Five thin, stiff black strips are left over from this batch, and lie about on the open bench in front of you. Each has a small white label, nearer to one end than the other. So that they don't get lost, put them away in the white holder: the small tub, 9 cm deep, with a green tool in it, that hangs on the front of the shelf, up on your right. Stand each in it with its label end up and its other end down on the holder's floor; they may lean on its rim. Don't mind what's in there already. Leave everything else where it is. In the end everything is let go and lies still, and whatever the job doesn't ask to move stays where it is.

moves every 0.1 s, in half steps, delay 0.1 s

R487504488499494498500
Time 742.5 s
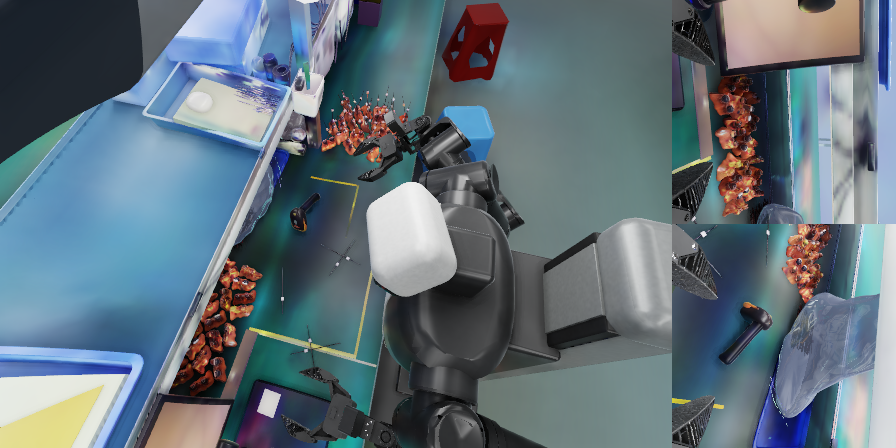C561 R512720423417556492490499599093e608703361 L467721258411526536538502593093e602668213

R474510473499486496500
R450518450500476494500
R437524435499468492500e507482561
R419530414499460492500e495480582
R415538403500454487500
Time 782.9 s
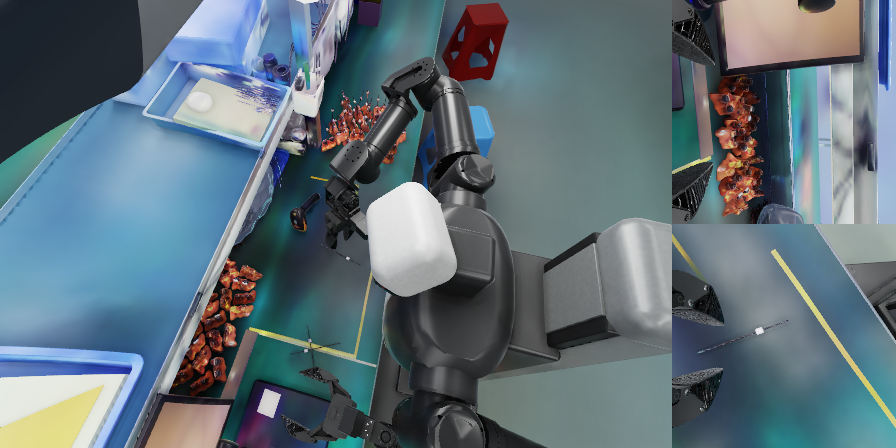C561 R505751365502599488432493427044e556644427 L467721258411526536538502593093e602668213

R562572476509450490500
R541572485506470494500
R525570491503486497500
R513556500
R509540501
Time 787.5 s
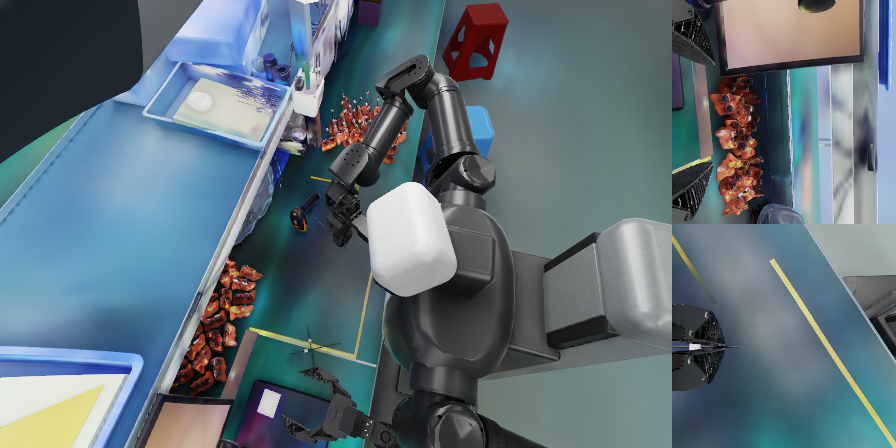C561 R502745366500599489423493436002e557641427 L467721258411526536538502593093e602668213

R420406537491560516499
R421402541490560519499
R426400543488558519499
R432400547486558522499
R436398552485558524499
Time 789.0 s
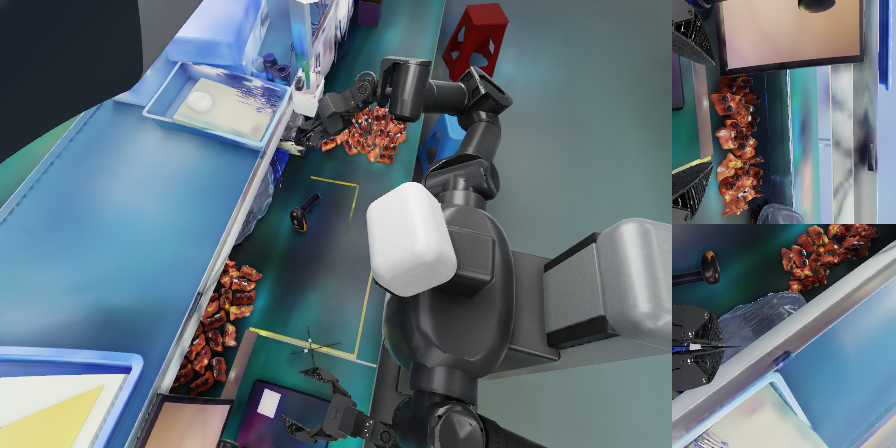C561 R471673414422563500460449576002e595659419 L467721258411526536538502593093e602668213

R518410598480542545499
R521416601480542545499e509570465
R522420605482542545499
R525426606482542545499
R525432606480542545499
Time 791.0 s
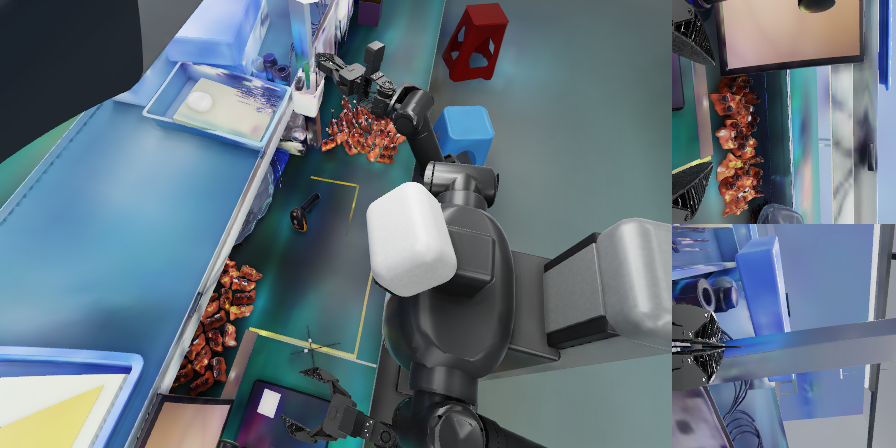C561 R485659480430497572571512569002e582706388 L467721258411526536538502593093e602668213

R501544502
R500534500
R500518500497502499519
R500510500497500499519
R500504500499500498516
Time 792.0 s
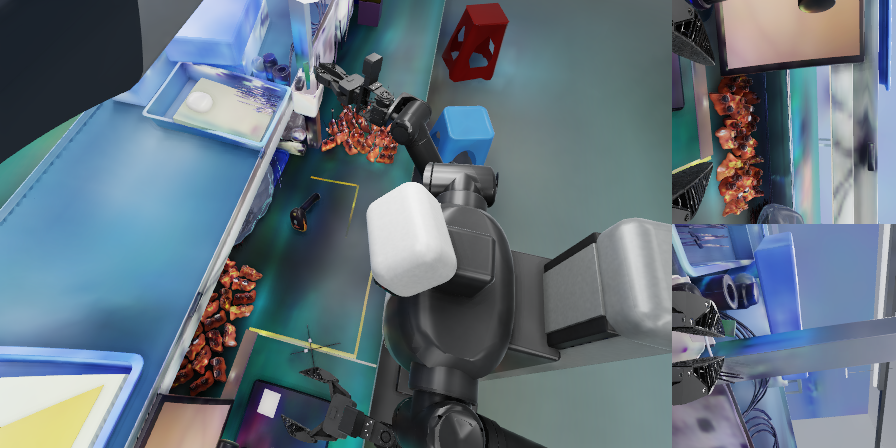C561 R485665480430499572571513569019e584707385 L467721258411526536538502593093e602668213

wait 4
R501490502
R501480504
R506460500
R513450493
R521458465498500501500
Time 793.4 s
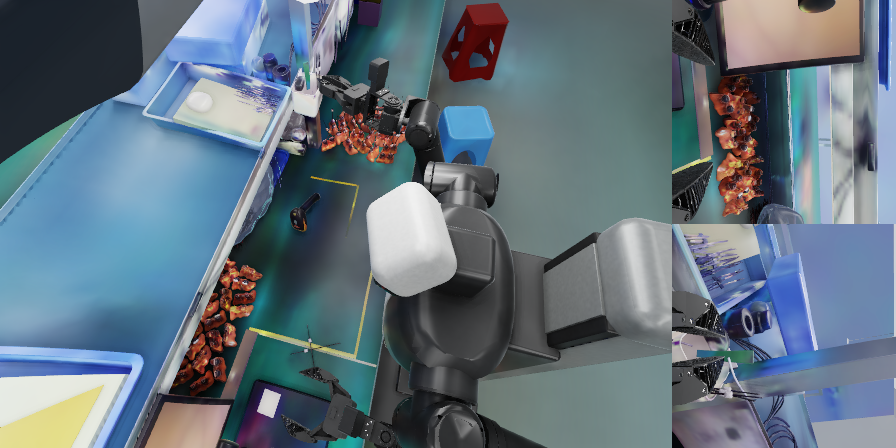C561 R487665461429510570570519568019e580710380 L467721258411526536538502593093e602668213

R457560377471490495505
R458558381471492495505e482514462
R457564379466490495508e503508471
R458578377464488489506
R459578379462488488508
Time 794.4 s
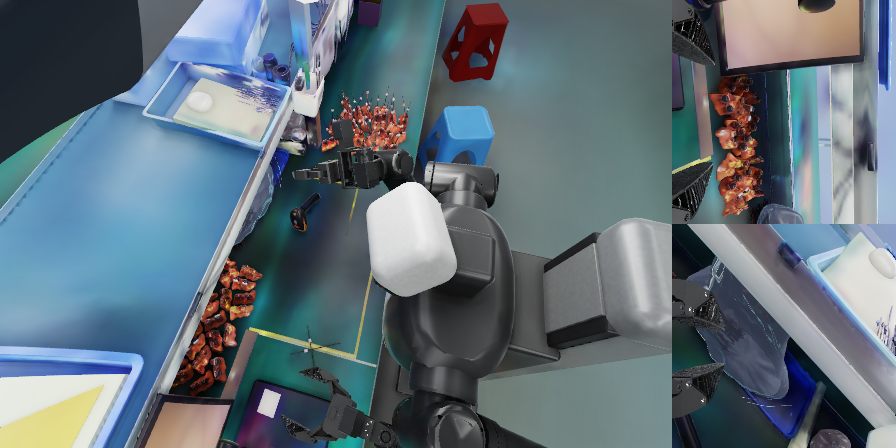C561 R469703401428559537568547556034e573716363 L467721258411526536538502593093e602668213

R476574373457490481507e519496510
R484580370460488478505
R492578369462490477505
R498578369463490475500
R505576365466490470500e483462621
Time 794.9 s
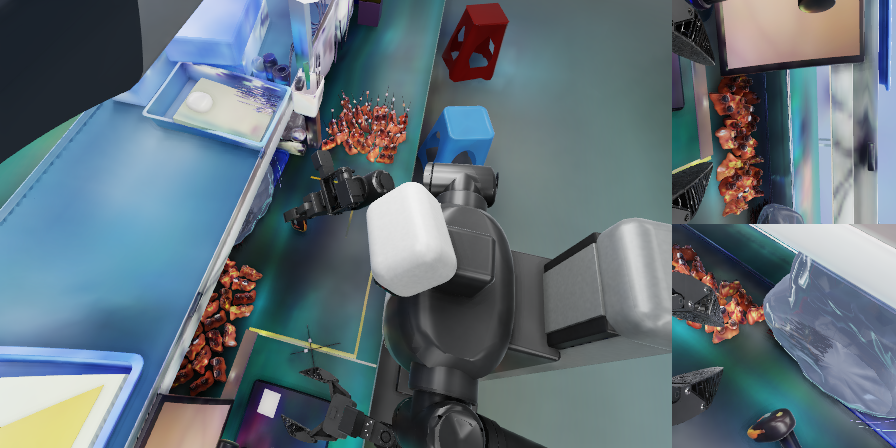C561 R465721370439579507574554540042e575714370 L467721258411526536538502593093e602668213

R506574368470494468500e452460617
R513572368475494466500
R516568365477496464500
R520564370485498463500e353446563
R524562375493498462500
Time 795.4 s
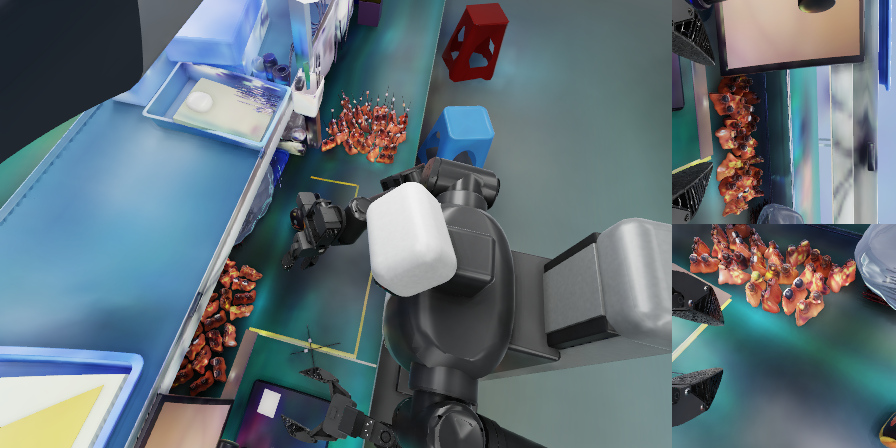C561 R467739337465592482588539526043e559705391 L467721258411526536538502593093e602668213

R527564378501500461500
R529564377505502460500
R526566395509502465500
R521570410511502471500
R517574441509502482500
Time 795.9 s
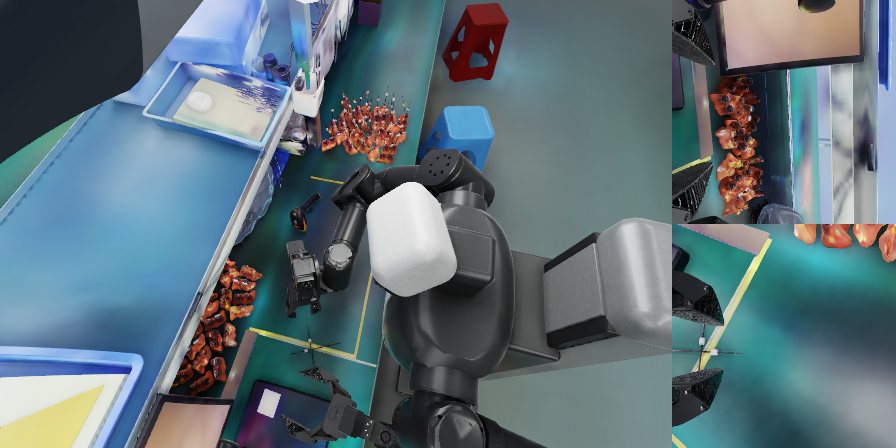C561 R475756308497598483597507522043e525697384 L467721258411526536538502593093e602668213

R509570465506502492500
R506556487502502495500e488498483
R507538491e482488496
R497514503
R497504503
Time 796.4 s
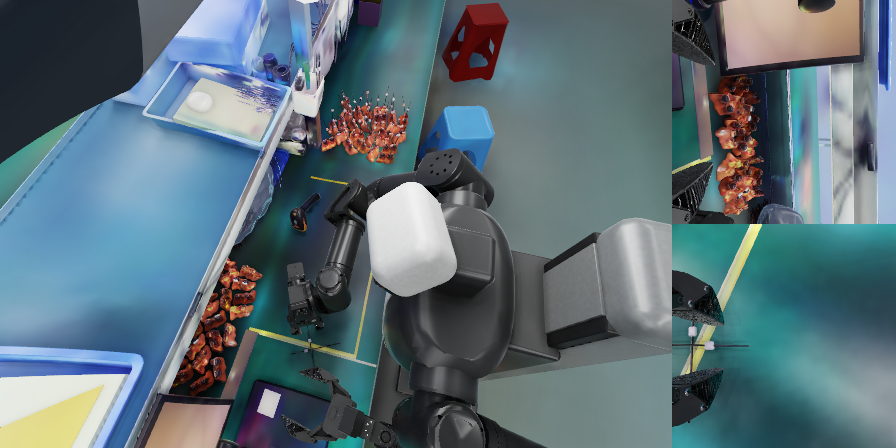C561 R477770300504599486598500521043e520698375 L467721258411526536538502593093e602668213

hold
hold
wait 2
R497504499500498500479
R497510499500496500479
R499514498500496500480
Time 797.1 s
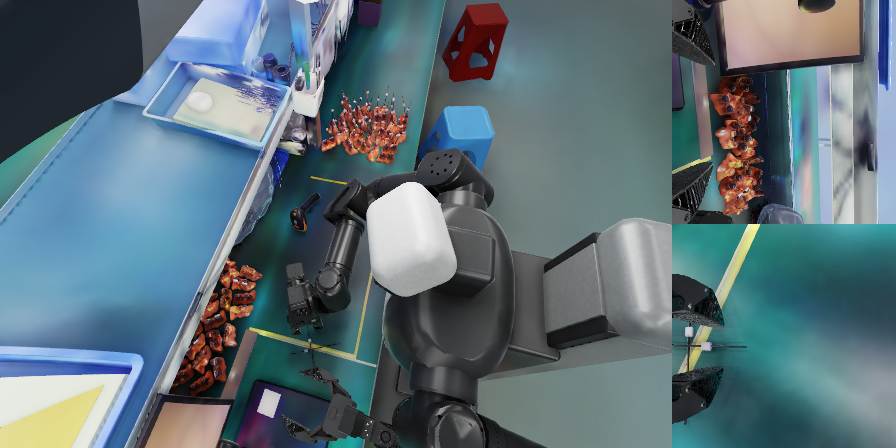C561 R476771301504599486597500522034e520697375 L467721258411526536538502593093e602668213

R501518497500498500490e484486502
R503516497499500498495e479482501
R496506501
R496502501503500501481
R500502500502500499481
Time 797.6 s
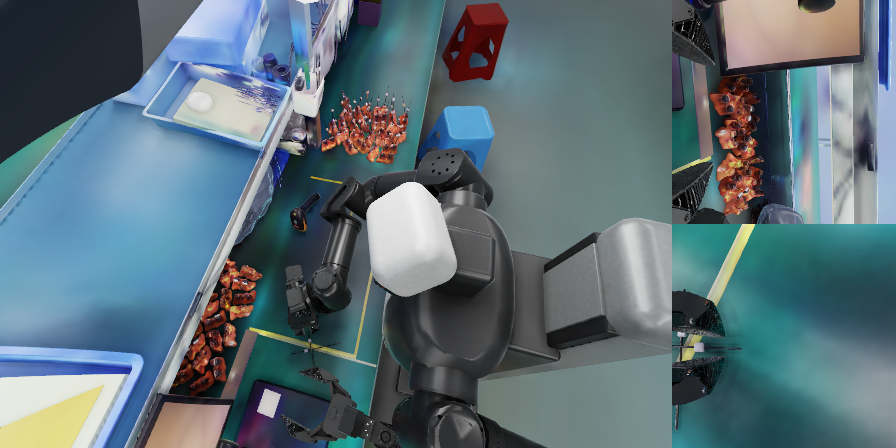C561 R476774300504599486597499523016e517695375 L467721258411526536538502593093e602668213

R502502499500500500488
hold
hold
hold
R501484502
R501470504
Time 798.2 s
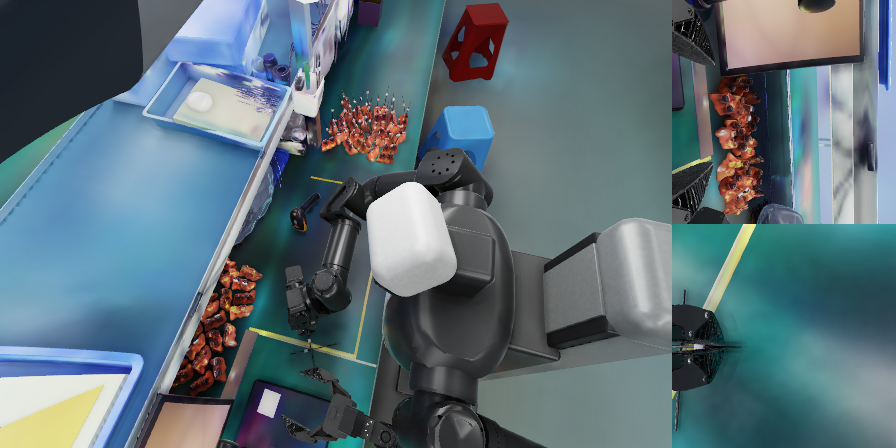C561 R476773300504599486597499523002e517695375 L467721258411526536538502593093e602668213

R497440503
R493422505e462452518
R490430501e459448517
R491446503
R497474503
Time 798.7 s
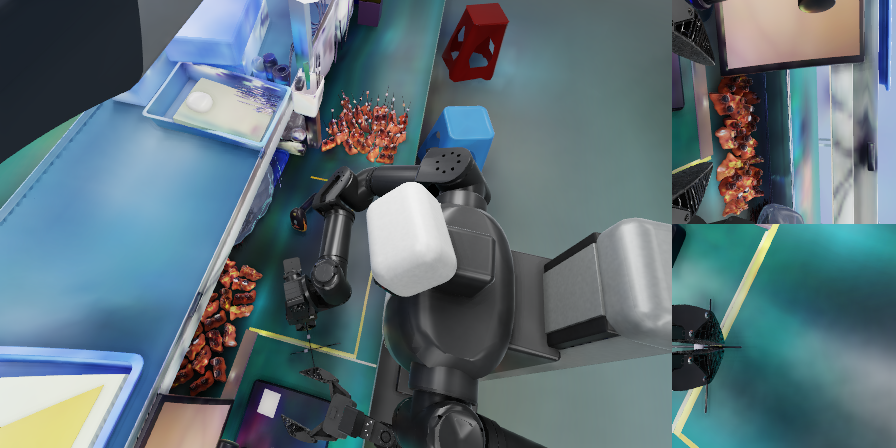C561 R476759301504599486597499523002e511688378 L467721258411526536538502593093e602668213

R498492501
hold
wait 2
R497490516497498503499
R492482532496496508499
R483468561493496515499
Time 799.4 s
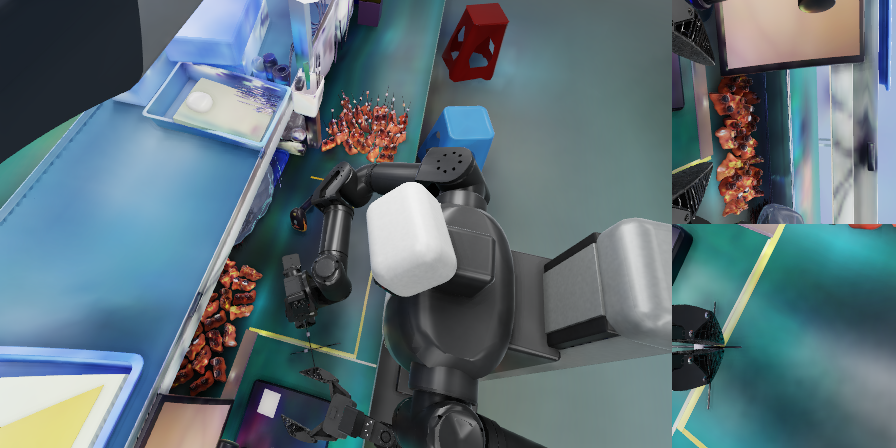C561 R476757303503599485597501524002e512685382 L467721258411526536538502593093e602668213

R479456578490494520499
R474446605492494526499e570456620
R476438612494494530499e589448619
R478430623498494530499
R480428624501494532499
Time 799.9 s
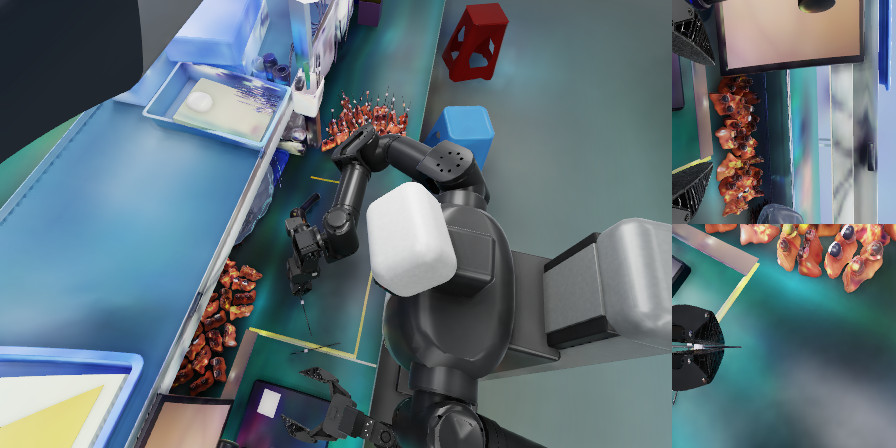C561 R471745326484596479593522530002e528676406 L467721258411526536538502593093e602668213

R483428625507496531499
R488426627513498529499
R488422623519496529499
R489420625521498529499e608434534
R494418621524498525499e604436523
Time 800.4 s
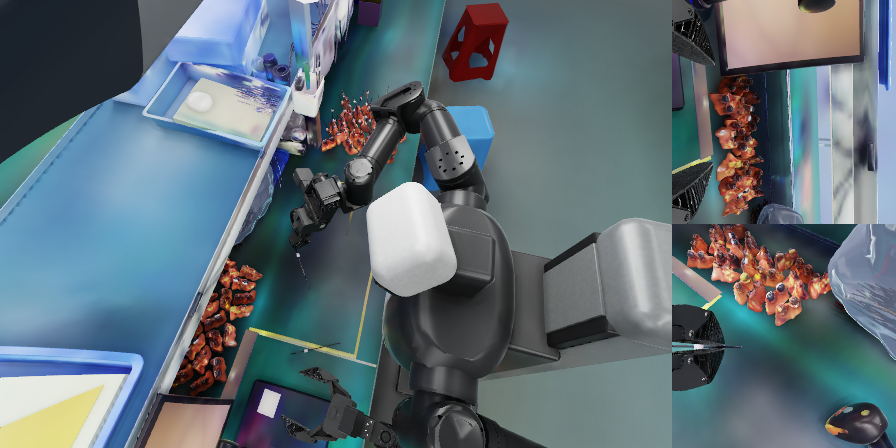C561 R467727358460591486583542538002e555659424 L467721258411526536538502593093e602668213

R499420623528500524499
R500416621530500523499
R504414619531500521499
R506408619533502520499
R510408617535504520499
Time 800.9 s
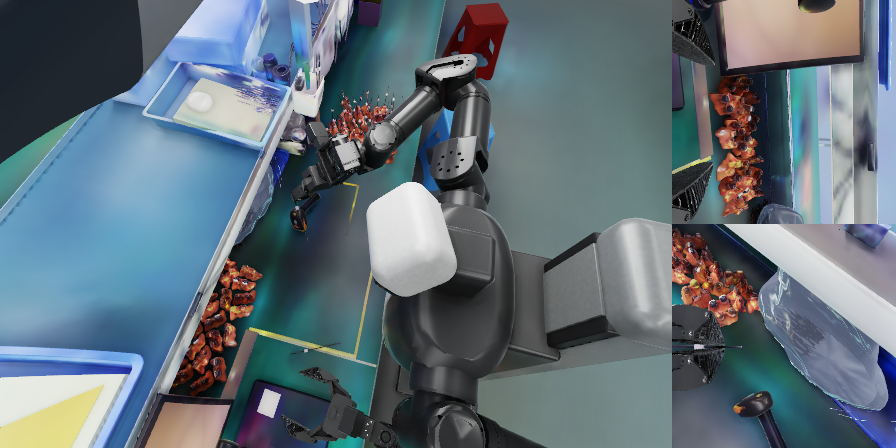C561 R468705391442581510573546551002e581640425 L467721258411526536538502593093e602668213

R515408614534504518499
R519408612533504516499
R517404615533506516499e572430458
R519404619533506516499e564432454
R524408615534506513499
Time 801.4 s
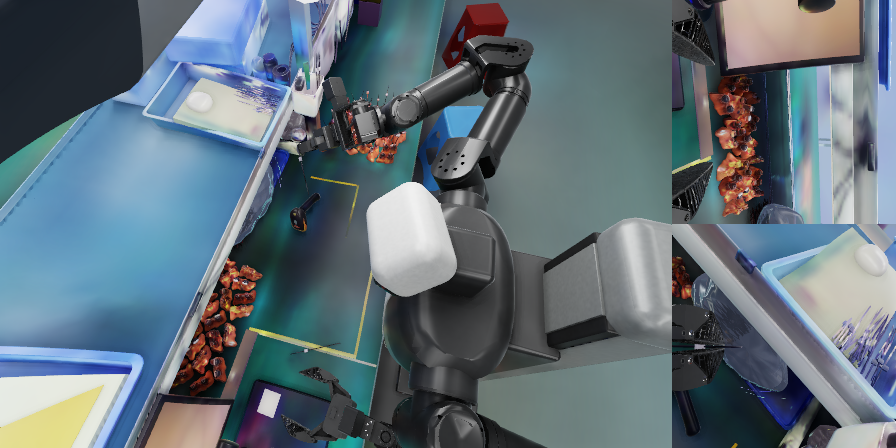C561 R472685417433567531569540560002e599626418 L467721258411526536538502593093e602668213

R526410614534508513499
R521406613533506514499
R522408615532506512499
R522406615531508510499
R520408612531508508499e514470474
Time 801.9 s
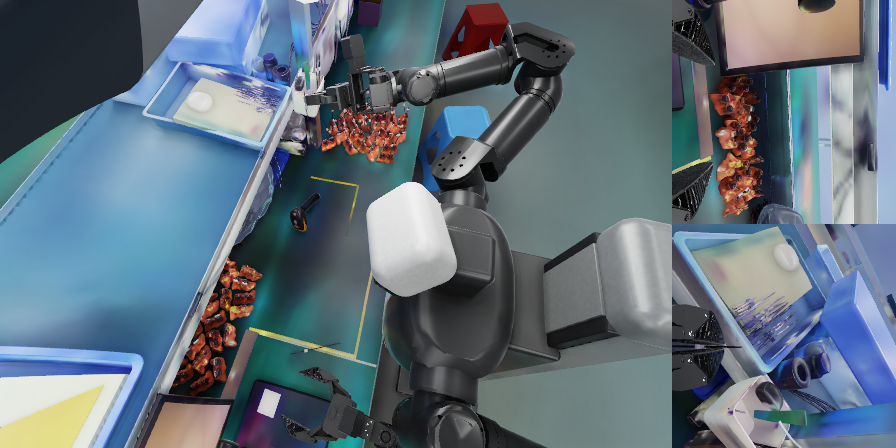C561 R478662445429548552568529567002e610617408 L467721258411526536538502593093e602668213

R518412604529506509499e508472480
R518422600526506508499
R516434588523506505499
R513440578520504503499
R509462561518502502499
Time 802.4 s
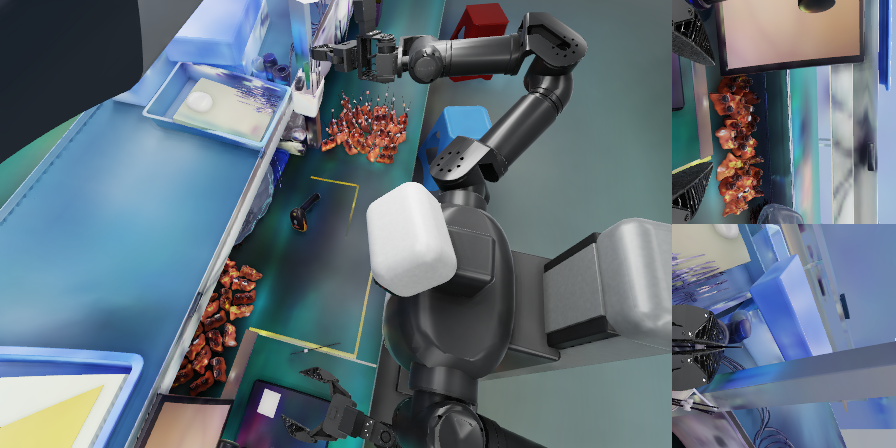C561 R482643470429530564570518569002e611613405 L467721258411526536538502593093e602668213

R508480552513504502499
R502522531506502500499
R502550516
R499578504
R497584499
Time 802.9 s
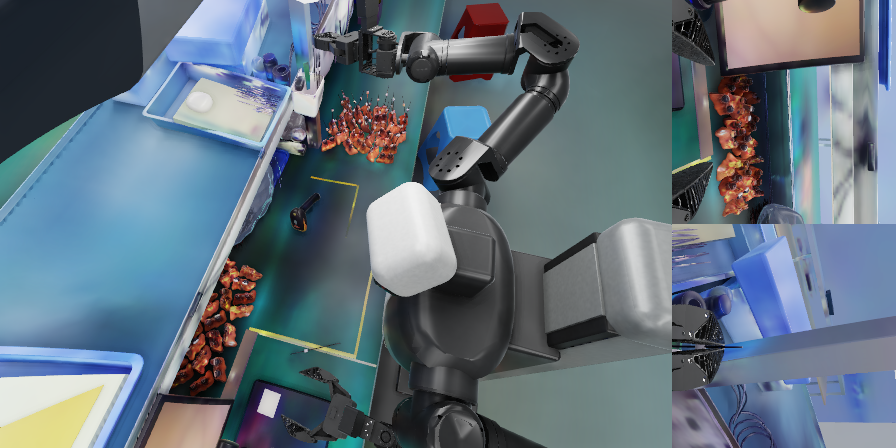C561 R484644480431523568572513569002e610614406 L467721258411526536538502593093e602668213

R499584496
R499578498
R499566498
R499556496
R499538498
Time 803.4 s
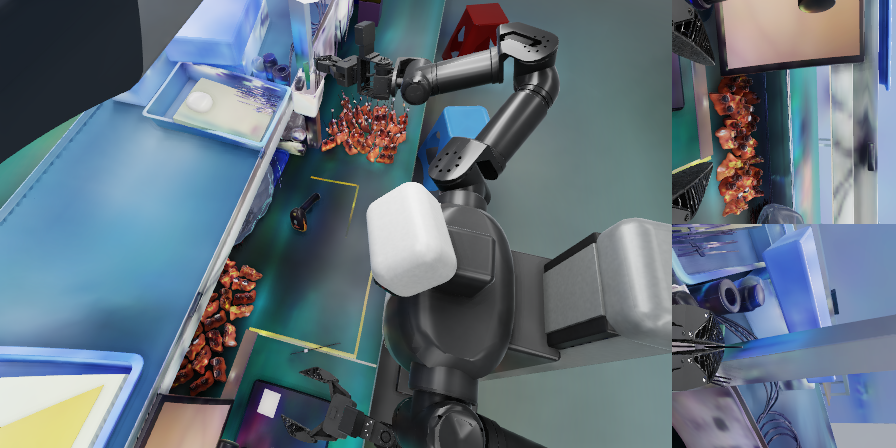C561 R484661480430524568571513569002e607618410 L467721258411526536538502593093e602668213

R499528498
R500514500502500499519
R500506500502500499519
R500502500500500500516
R498500501500500500507
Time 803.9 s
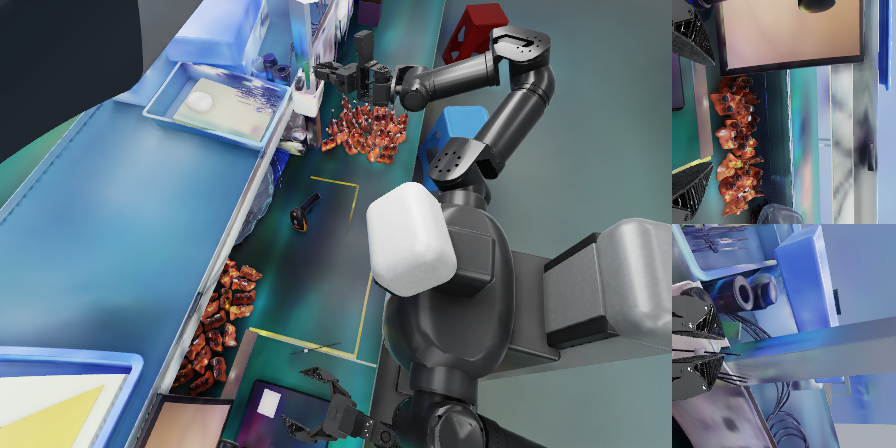C561 R484666480430524568571513569016e606619412 L467721258411526536538502593093e602668213

hold
hold
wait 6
R501490502 L519500493
R501480502 L537498485
R508464499 L572504470e507410461
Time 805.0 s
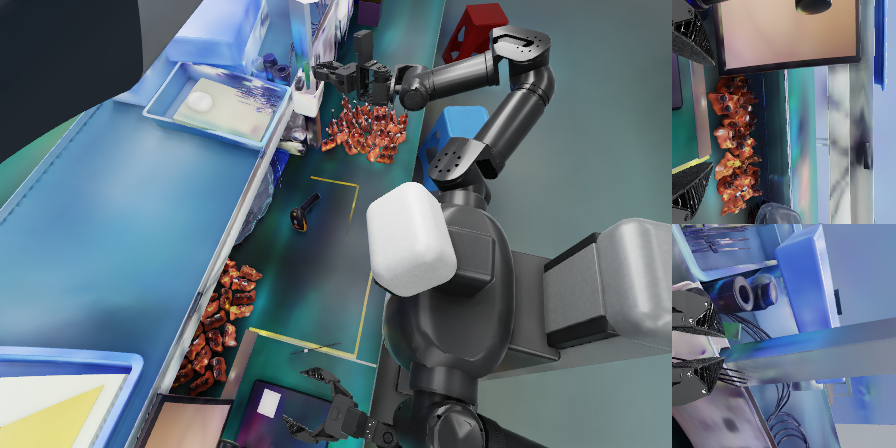C561 R483665480431525568571513569020e607618410 L471720257410525536538502593093e602662213

R513454495 L597504461e502388453
R521462465498498501500 L627514457498502494500
R527478439497496499500 L638512451
R510514409494492494500 L631514449498500494500e488410479
R494542392490488491500 L617510454e477434466
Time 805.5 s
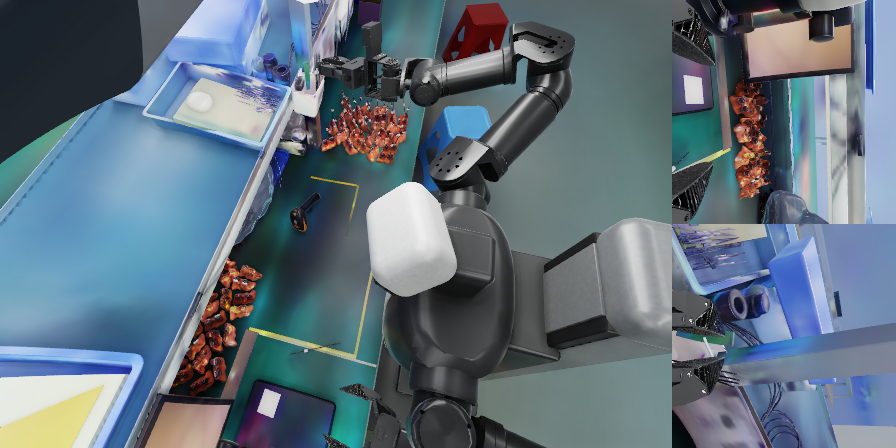C561 R488659472430526566571513570020e612614405 L495719247410524536537502593093e604641209

R477562376488484489500 L589510470
R473566376489486487500 L567508479
R467572372488484485500e473494520 L533504491e481488471
R464570368486480486500e467498527 L514504497e476494462
R467572372486480486507 L504500505
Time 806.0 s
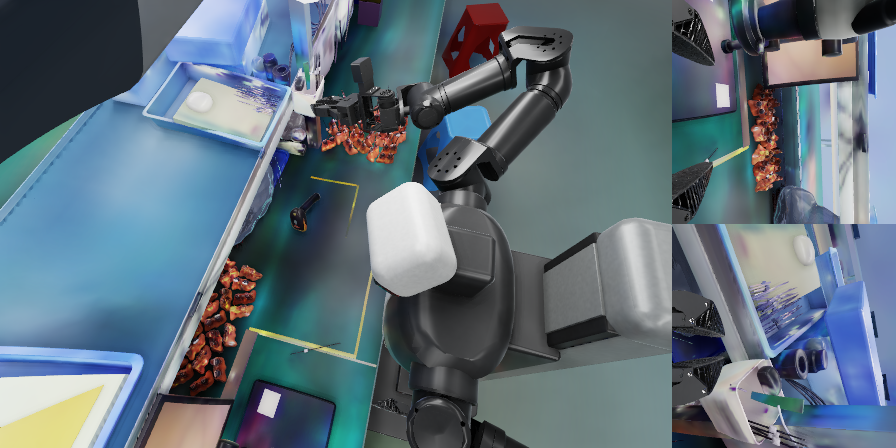C561 R482674443426540554563512576020e610614406 L511720241410526535537503593093e600633203

R468572373488478485507
R467572372488476483509
R470570373488476483506 Le483498476
R472570372488476483507 Le482500473
R474570371487476481505
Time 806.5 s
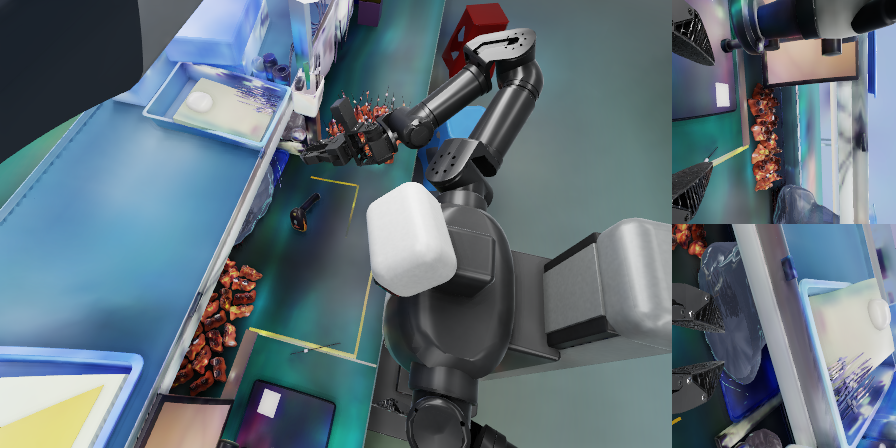C561 R475692412425556536550512586030e598621417 L511720241410526536537502593093e598633199

R475568371487474481507
R475566371487472481505
R479568374487472481507
R481566373489472481505 Le488500483
R485566374491472480507 Le488500483
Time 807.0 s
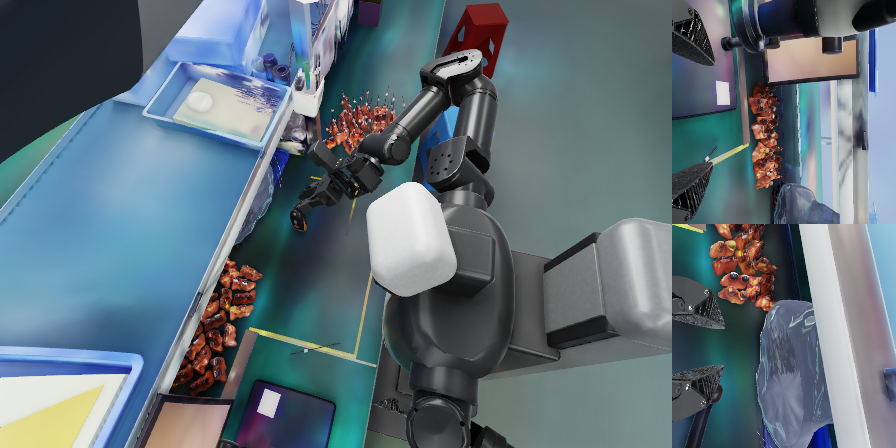C561 R469711380431572512531514594038e578642426 L511720241410526536538502593093e597633198

R484562372489472481505
R487562373490474478500
R489564374492474477500e401626454
R492562369495472479500e400620438
R494564370496476476500
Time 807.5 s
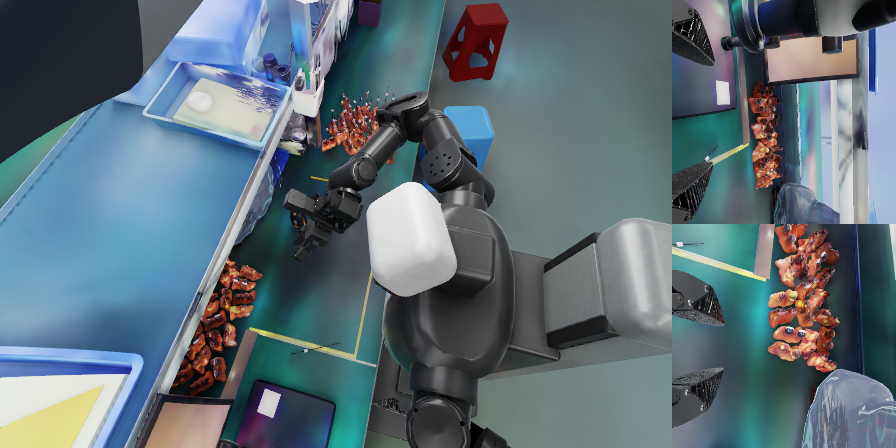C561 R467727348446584492510516598043e553669420 L512720241410526536538502593093e596633196

R498562369500474475500
R498562369502474476500
R503562372507476476500
R508562372511478477500
R510562373515480478500
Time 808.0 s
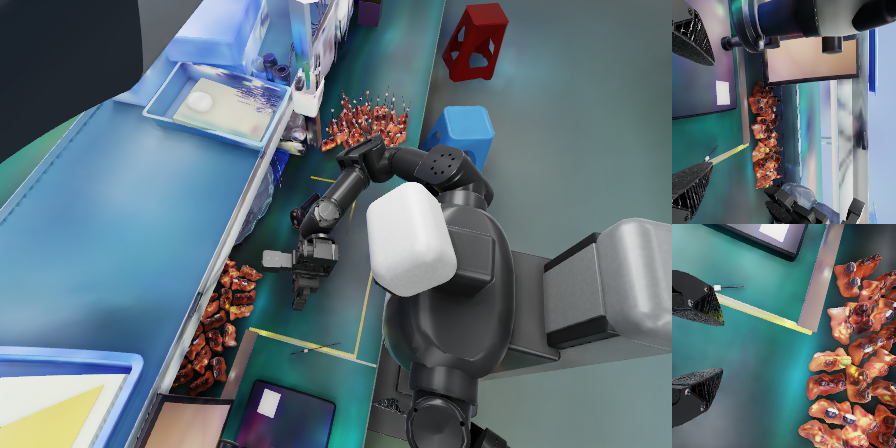C561 R467744315469594485492513599043e527686398 L512720241410526536538502593093e595633196

R513562375518480479500e403496375 Le493500492
R512566390517484483500e418484383 Le493500492
R507570411519488487500
R502574446514494491500
R498570469507496495500
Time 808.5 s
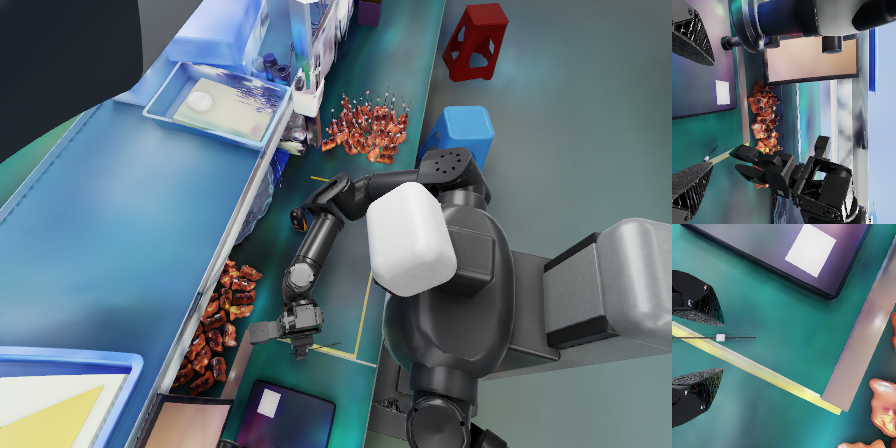C561 R470760288485599495480502598043e508687370 L512720241411526536538502592093e595633195

R494556496e487488481
R499540498e487486492
R495518504
R497506503
hold
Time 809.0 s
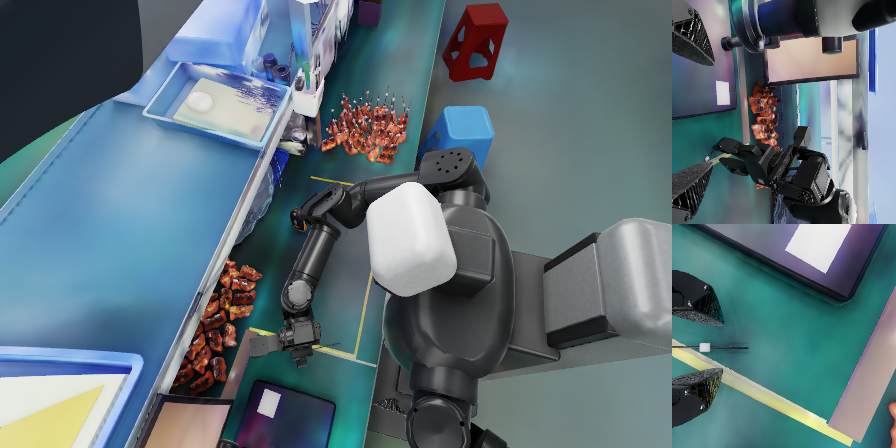C561 R470770286487599497479500598043e506687364 L511720241410526536538502593093e595633195

hold
R496504499500502500479
R493508498500502500479
R494514500501502502479
R496518499501500502489
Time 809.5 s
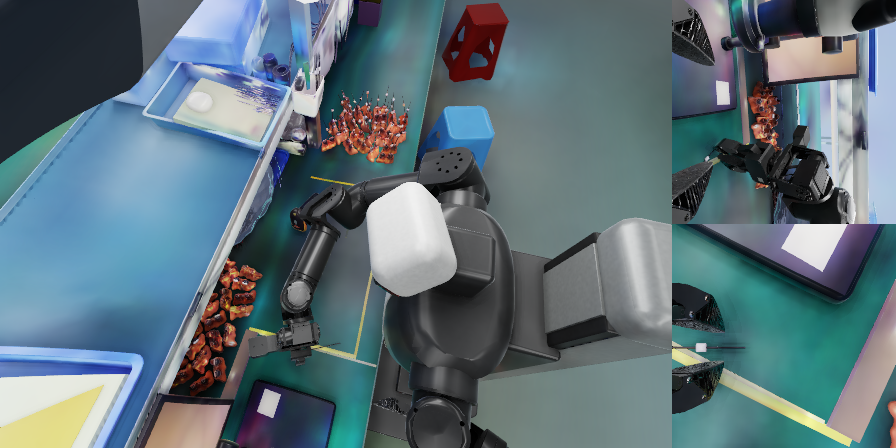C561 R469771286487599498480500598026e506686363 L512720241410526536538502593093e595633195

R499516498500500500495e495494498
R500512500e493490498
R499504503500500500481
R499502503500500500481
R501502502500500500488
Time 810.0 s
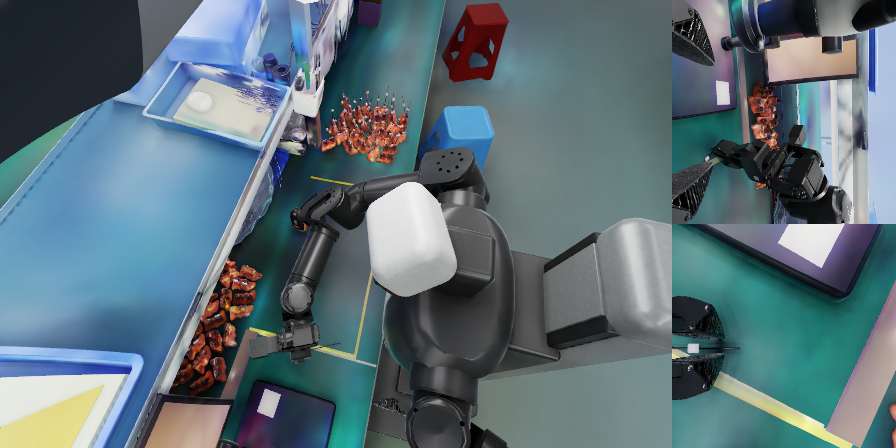C561 R468774285486599498480500598007e505686363 L512720241410526536538502593093e595633195

hold
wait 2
R501486502
R503470501
R502440499
R502420499
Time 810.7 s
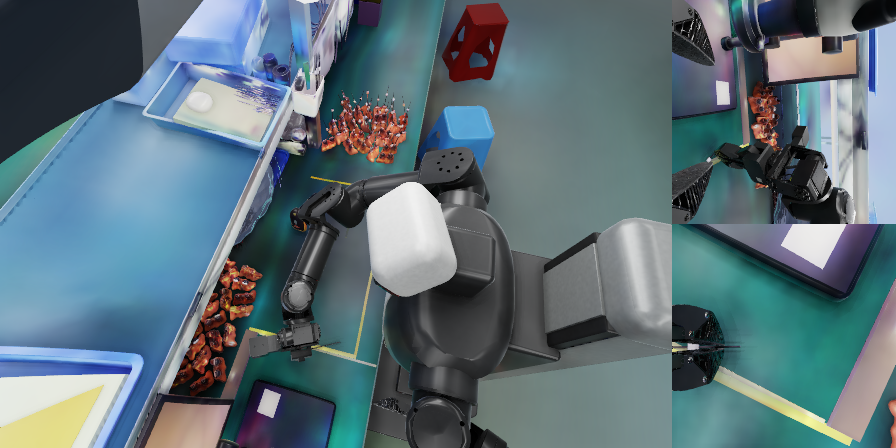C561 R469770286487599498480499598002e504685364 L512720241410526536538502593093e595633195

R499430498
R499448496e481464513
R499474498e484472508
R496488501
hold
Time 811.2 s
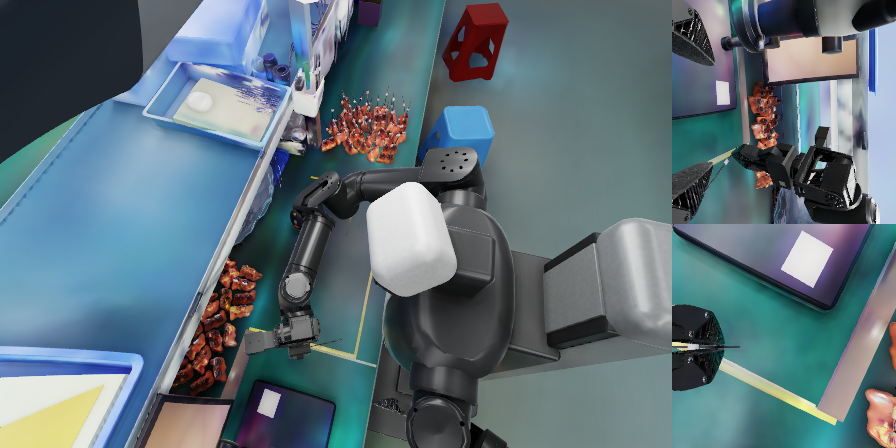C561 R469758286486599498480499598002e502679369 L512720241410526536538502593093e595633195

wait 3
R496488514496500501500
R494478530492502503500
R486460556487502507500
R484444569484502510500e521460601
R478428593482506515500e537452623
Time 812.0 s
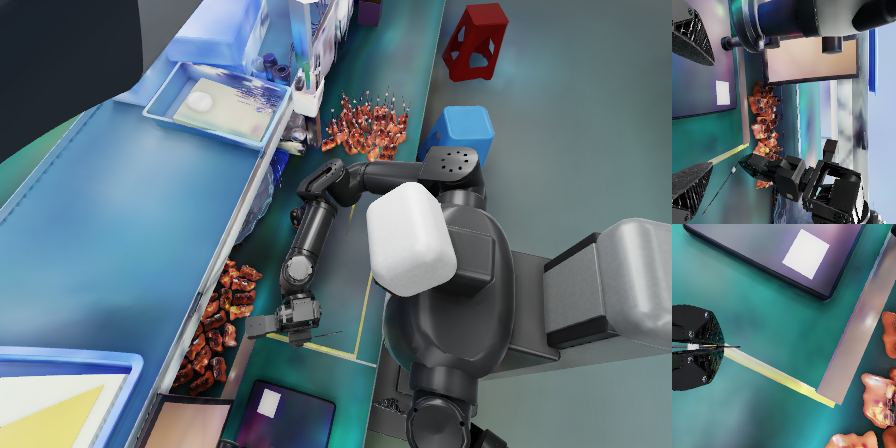C561 R468752293484598491481506598002e505677379 L512720241410526536538502593093e595633195

R477420604483508519499
R479420614485510522499
R483416612486510526499
R485418618490514527499
R486418617495514527499
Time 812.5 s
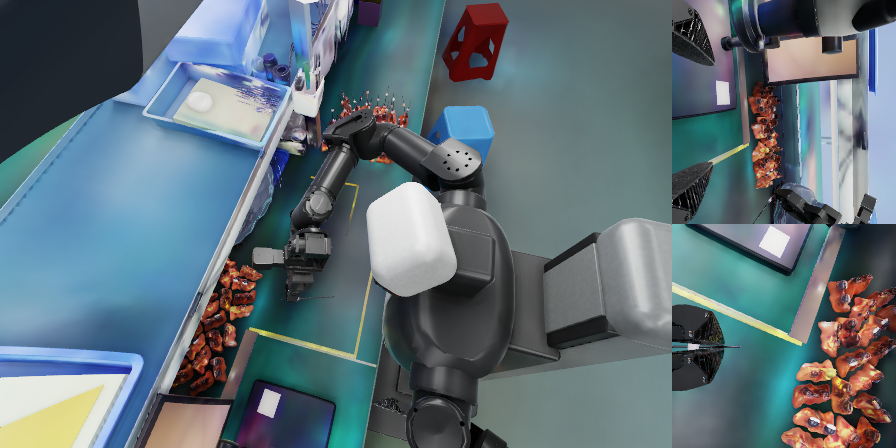C561 R463733320465592480487516598002e523666408 L512720241410526536538502593093e595633195

R491420618497516529499
R493420619500520530499e623464558
R498420620504522530499e622464546
R502422618506522528499
R506424619507522527499
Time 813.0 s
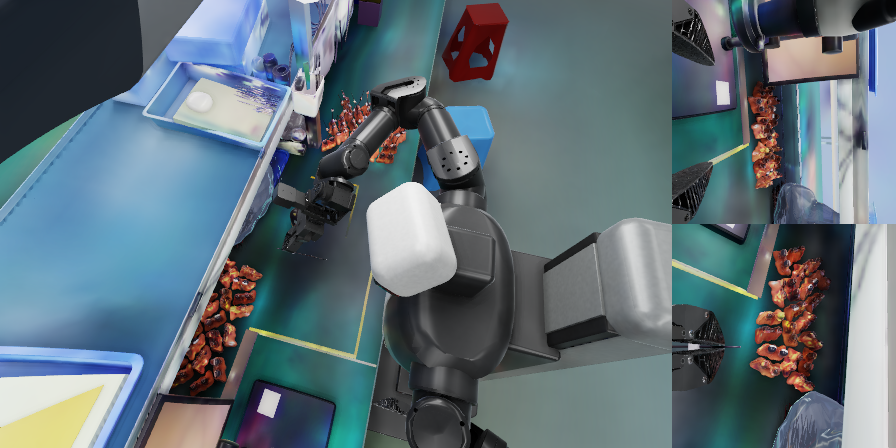C561 R461711354439578489501514599002e555653425 L512720241410526536538502593093e595633195

R509424620510524528499
R514424618511526526499
R516424617513526525499
R517422619513528525499
R519422619511528526499
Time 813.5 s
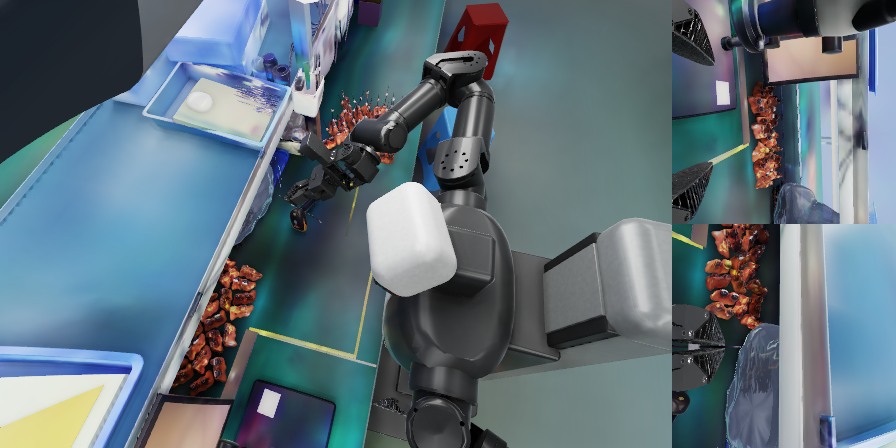C561 R464694381423563510520508598002e582639425 L512720241410526536538502593093e595633195

R522424617511526526499e593428457
R527428618512526523499e583430452
R529432619514528521499
R527430618512528521499
R529428617510526522499
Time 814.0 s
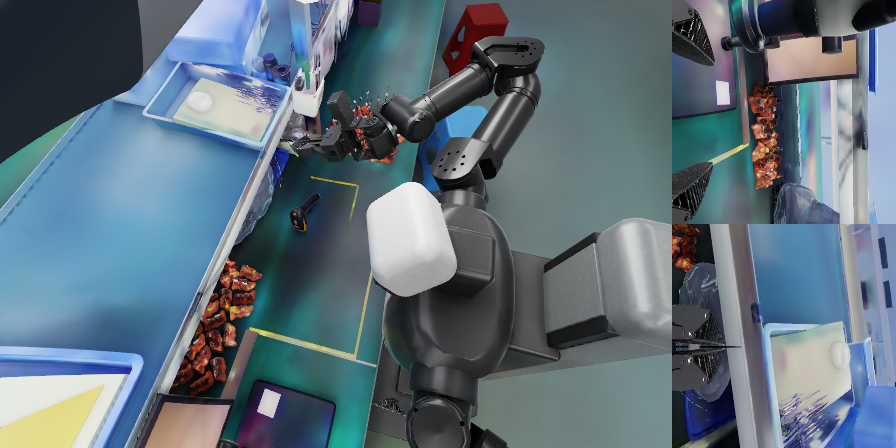C561 R469674411417543535541506591002e603624415 L512720241410526536538502593093e595633195

R528426622511526524499
R529428623511524524499
R529430623510524522499e523484475
R529430623512524521499e514486485
R528434620511522519499
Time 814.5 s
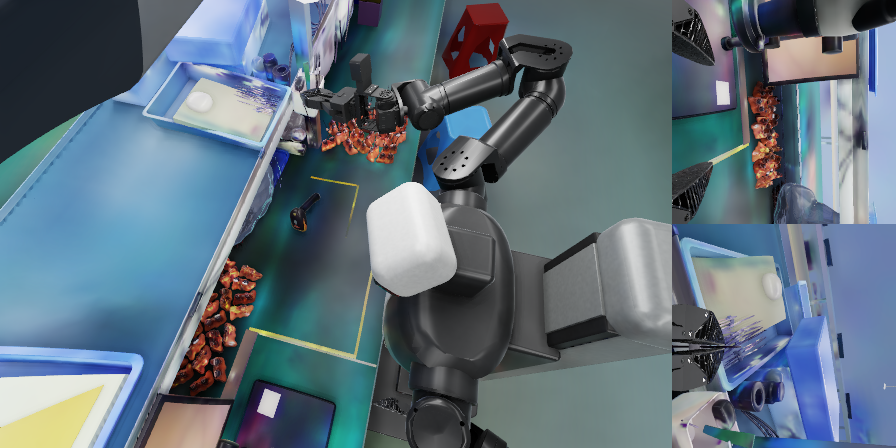C561 R476655441420521556559509580002e612621407 L512720241410526536538502593093e595633195

R527440611511518519499
R525438606511518519499
R523450594510516516499
R517456583509512514499
R513476566508510510499
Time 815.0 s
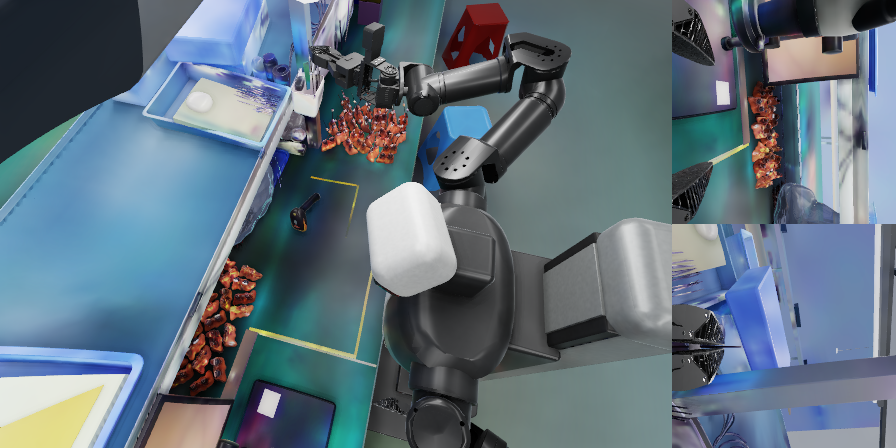C561 R482640467428503569569513572002e612622408 L512720241410526536538502593093e595633195

R510492552505508509499
R505528532504504505499
R502554518e479506518
R501580508e475506519
R502586506
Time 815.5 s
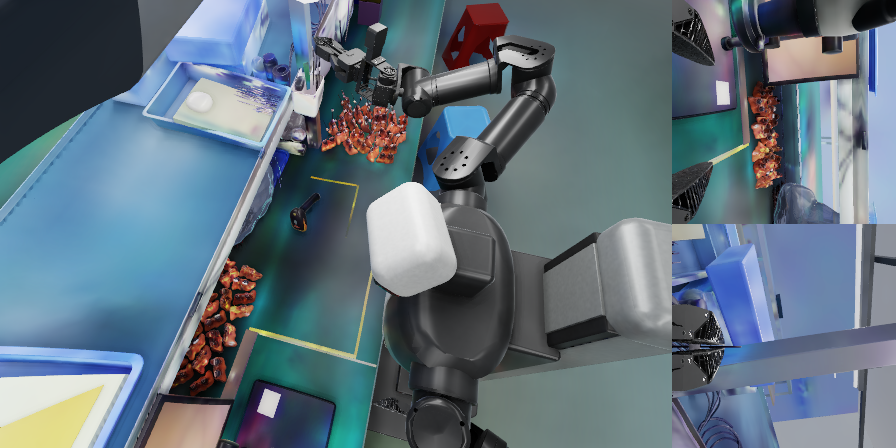C561 R484643477431495572571514569002e609625412 L512720241410526536538502593093e595633195

R501584504
R499578504
R501566504
R501558504
R501540502
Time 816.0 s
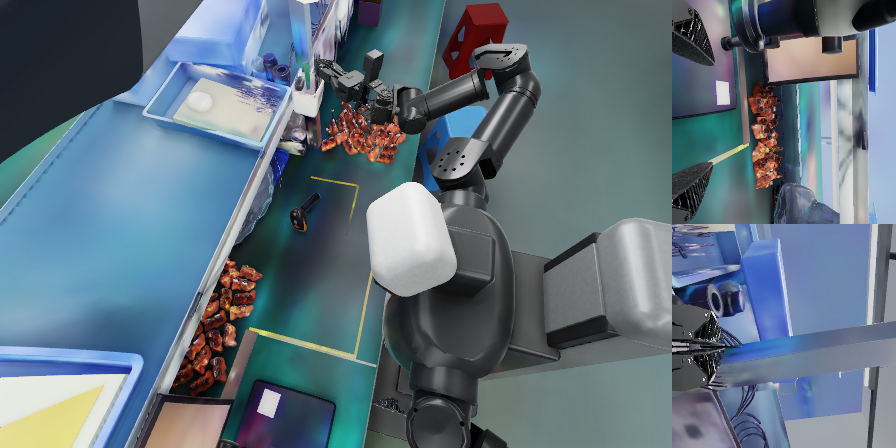C561 R484661478431496572571514569002e603629416 L512720241410526536538502593093e595633195

R500530500
R500514500499500498519
R498508501499500498519
R498502501500500500516
R500500500500500500506
